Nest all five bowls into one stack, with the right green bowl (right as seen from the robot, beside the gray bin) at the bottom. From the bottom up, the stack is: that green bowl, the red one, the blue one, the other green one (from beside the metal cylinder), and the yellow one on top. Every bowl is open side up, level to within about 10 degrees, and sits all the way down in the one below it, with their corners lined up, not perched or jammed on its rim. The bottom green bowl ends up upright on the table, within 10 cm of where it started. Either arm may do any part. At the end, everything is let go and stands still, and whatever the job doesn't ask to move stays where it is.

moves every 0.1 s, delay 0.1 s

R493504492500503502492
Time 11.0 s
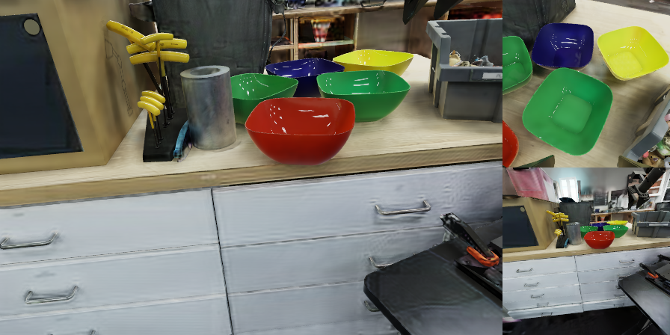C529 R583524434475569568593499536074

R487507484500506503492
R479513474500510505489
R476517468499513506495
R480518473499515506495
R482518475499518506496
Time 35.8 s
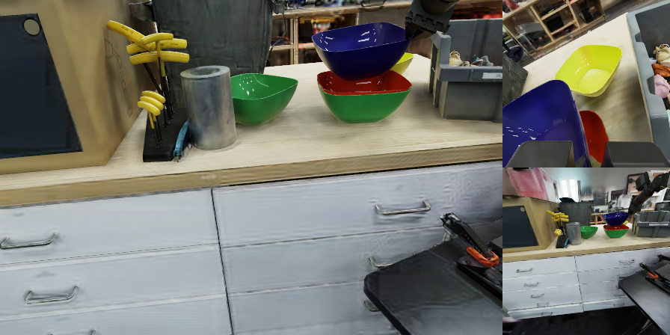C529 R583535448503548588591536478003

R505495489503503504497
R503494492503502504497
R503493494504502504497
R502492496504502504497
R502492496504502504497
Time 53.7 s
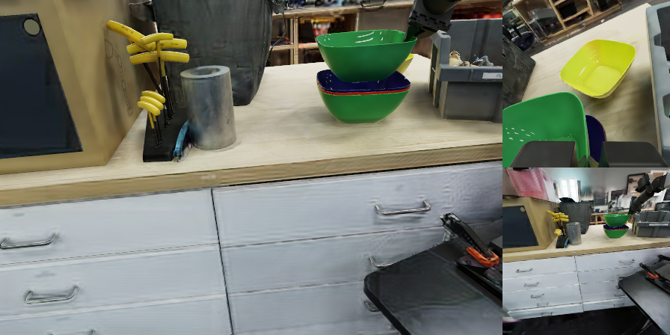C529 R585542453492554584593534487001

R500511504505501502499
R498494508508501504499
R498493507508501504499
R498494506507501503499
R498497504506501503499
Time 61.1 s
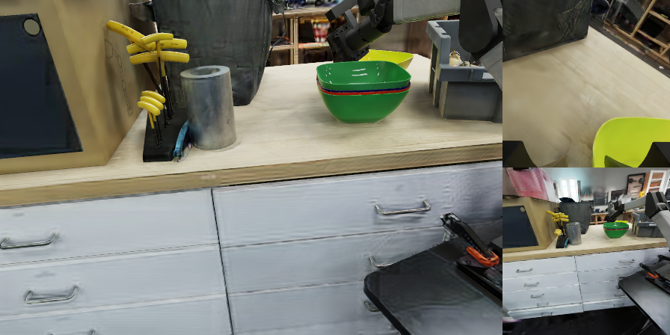C529 R563563509459551576575471560042

R500500508
R500502506
R501504503
R500504501
hold
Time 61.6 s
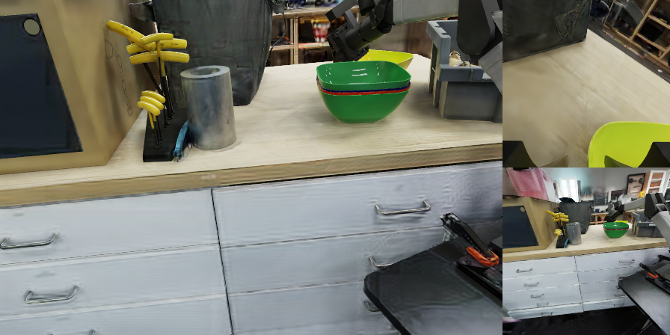C529 R563563511458549576574470560042

hold
hold
hold
R499499499500500500460
R499499499500500500460
R499499499500500500472
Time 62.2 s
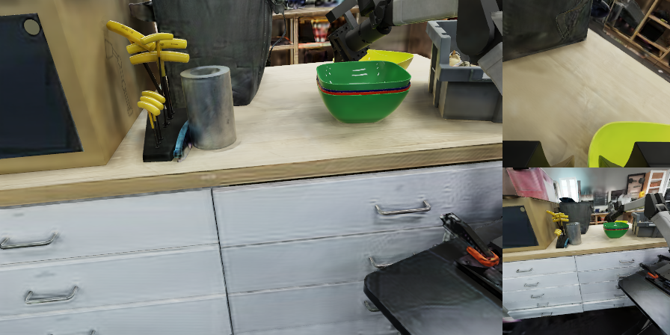C529 R563563511458549576574470560006

R499500499499500500494
R500502498
R500503498
R501505497
R500495496497497498498
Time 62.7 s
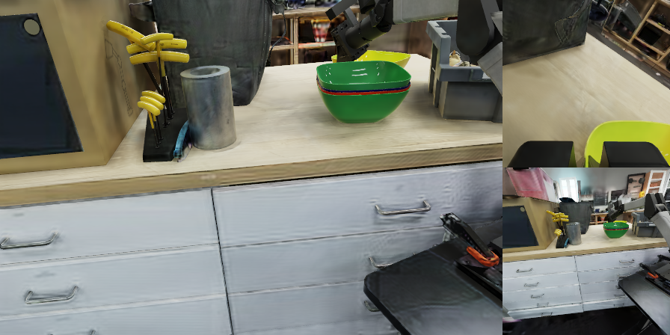C529 R563561512458548577574469560002

R500484495497494497498
R498464487499489495498
R498450479501485494498
R497440467504482492498
R496436458506480491498
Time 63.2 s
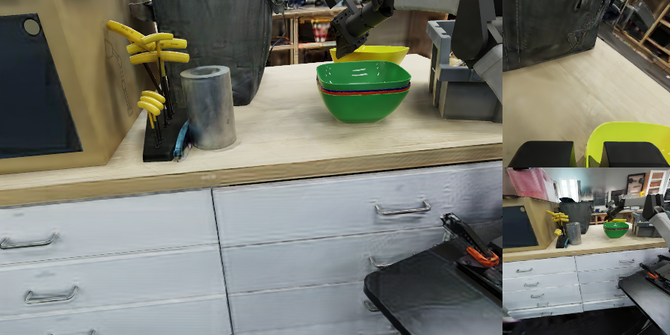C529 R561550508451550571566468568002

R494443446506480490498
R493435437508480490498
R493438452510484494498
R489440457512485496498
R489452460511487497498
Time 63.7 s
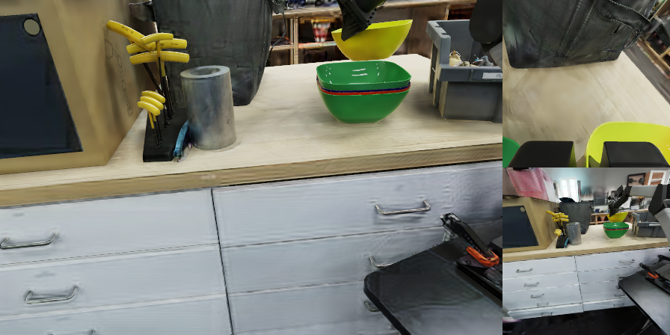C529 R560536491442554561548462579002

R491464456508487496498
R493469464507490497498
R492466463508490498498
R492466460509490499498
R491467452509489499498
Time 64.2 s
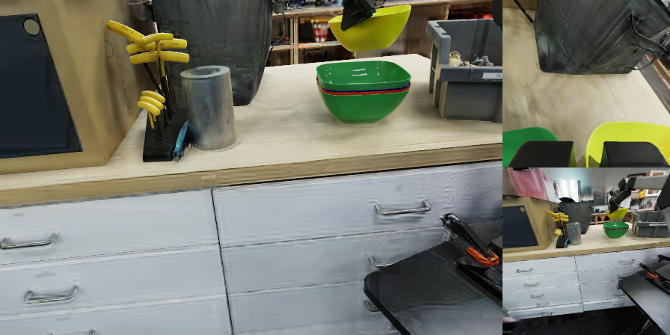C529 R557532478438557554537461584002

R492467461510490500498
R490468462510490502498
R491473461510490502498
R490479456509490502498
R490476466510491503498
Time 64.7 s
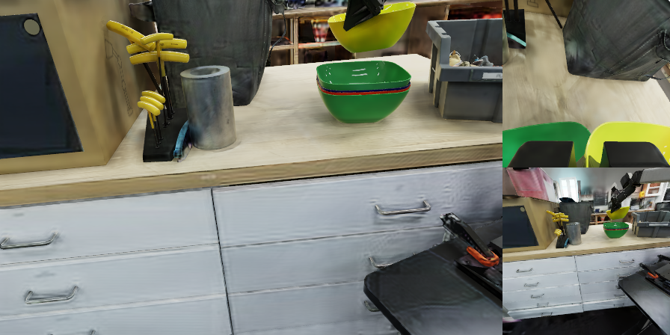C529 R555530462434559547528462588002

R488474467511491505498
R489476467511491505498
R489482463510491505498
R489481468509492505498
R490480475510493506498
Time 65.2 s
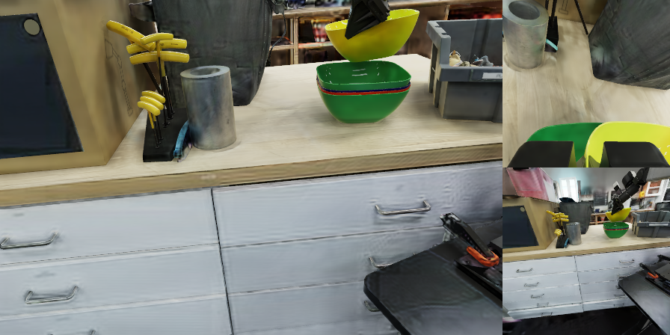C529 R551532445429559538519464591002

R492481481509494506498
R493483483509495506498
R493483484508496506498
R493482487508496506498
R493480489508497506498
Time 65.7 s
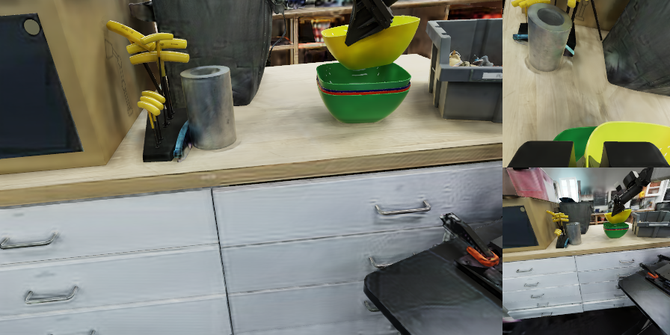C529 R550534438426558534515465592002

R494480491508497506498
R494481490508497505498
R495482490508497505498
R495482490508498505498
R496481493508498505498
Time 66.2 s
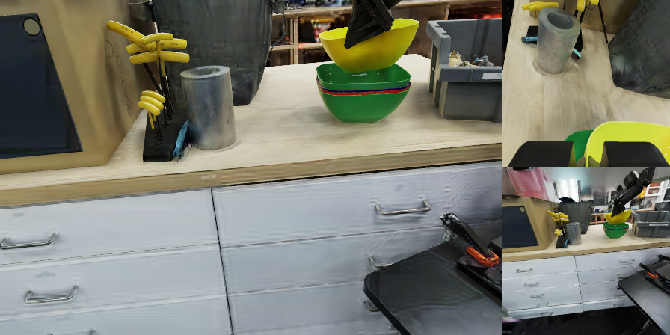C529 R548535435425558532513465593002

R496480496508499505498
R497479499508499505498
R497479499508499505498
R497480499508499505498
R497480499508499505498
R498482499507499505498
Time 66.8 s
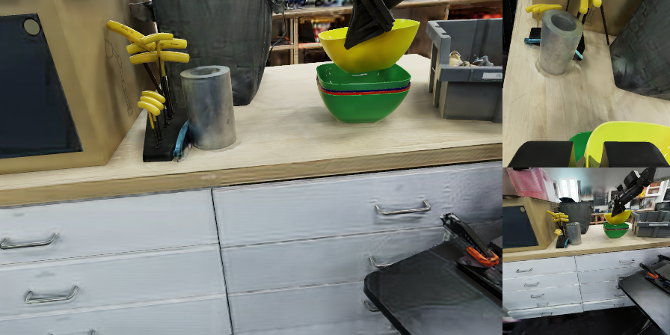C529 R548533434424556533513463592002

R498487500505499503498
R498494501503500502498
R499501501
R500504501
R501503500
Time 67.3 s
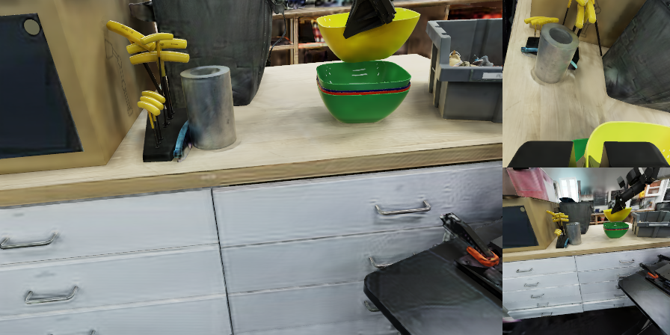C529 R547529434422551535514459590002

hold
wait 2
R502513501499500503498
R502525501498499506498
R502534500497498507498
R501528502498498507498
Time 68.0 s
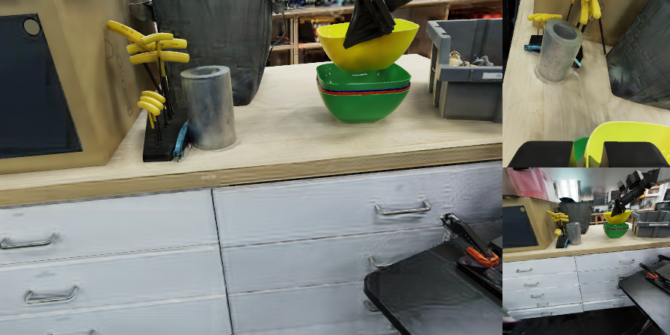C529 R548538432421551533514463592002

R499516506501499508498
R497501506503499508498
R497497505504499507498
R498497505504499506498
R500501504503499504498
